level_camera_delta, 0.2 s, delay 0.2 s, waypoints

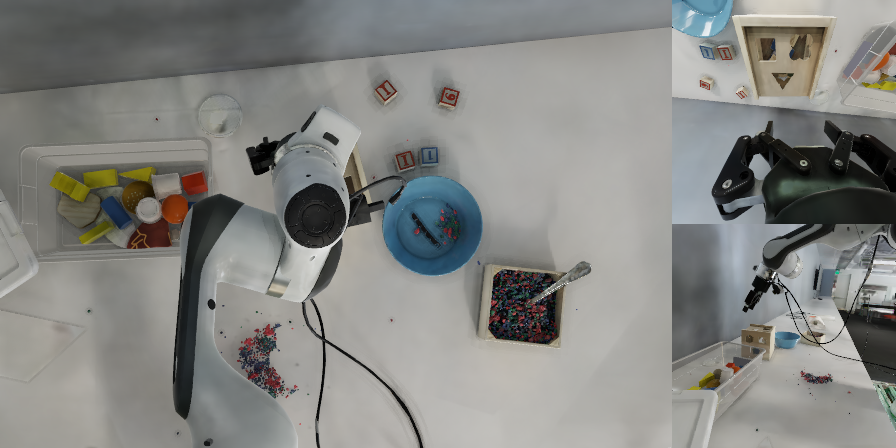R -64 1076 209, -11 89 44, -97 0 -25, 88. Camera 1301, 0 100 7, 100 0 0

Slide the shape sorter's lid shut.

R499498499500500500499
